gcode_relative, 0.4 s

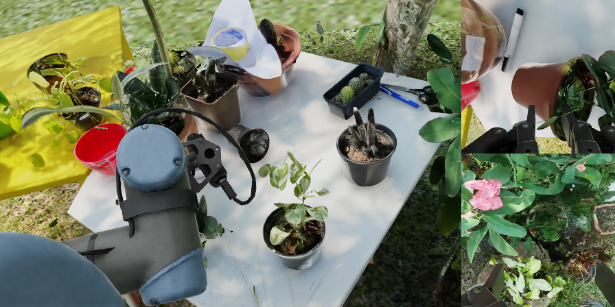R 374 -376 420, 46 -3 -89, -2 -100 3, 88. L 370 405 117, 34 42 -85, -54 -65 -53, 28. Camera 0 0 713, 59 39 -71, 32 -92 -24

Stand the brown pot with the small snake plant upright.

T2 G91 G1 X2.6 Y2.4 Z-5.0 A-0.5 B-0.2 C0.6 S28.0
